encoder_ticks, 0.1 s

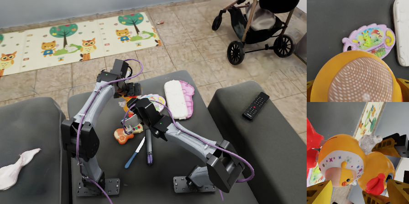R joints 45 80 56 -7 8 -98, 321 53 220, 70 49 -51, 29 47 84, 60. L joints -18 105 100 -59 7 -19, 413 77 212, 38 -25 -89, -5 -97 25, 83. Camera -109 -17 935, 54 -3 -84, -3 -100 1
2555,2960,2681,1973,2142,937,60,1847,3240,3187,1372,2130,1832,83

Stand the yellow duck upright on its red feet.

2583,2917,2670,1862,2151,1114,56,1855,3236,3183,1385,2104,1835,42
